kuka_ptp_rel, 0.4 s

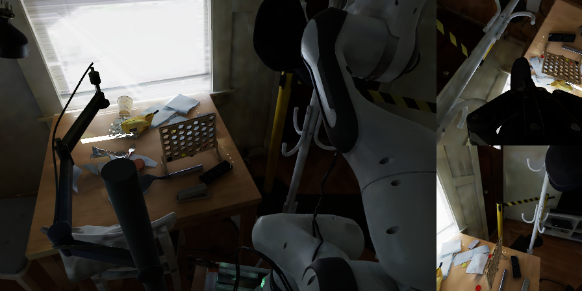R joints 6 -61 -8 -134 2 112 -44, 346 -8 618, 61 17 -77, -60 73 -32, 2. Camera -404 153 986, 74 11 -66, 14 -99 0

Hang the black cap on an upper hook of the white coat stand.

PTP_REL {A1 -0.19, A2 0.07, A3 0.04, A4 -0.03, A5 0.12, A6 0.03, A7 -0.16}
GRIP(0.2)
